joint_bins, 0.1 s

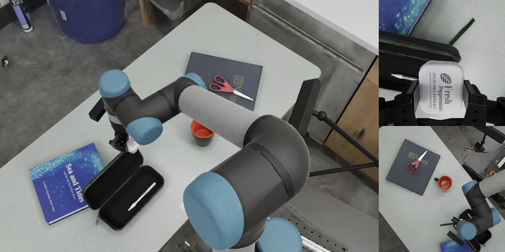R joints -202 -81 113 -121 -90 -26, 509 -65 225, -1 0 -100, 5 -100 0, 46. Camera 51 342 1304, 26 -43 -86, -85 -52 0

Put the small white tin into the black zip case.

130 127 130 127 128 133 18
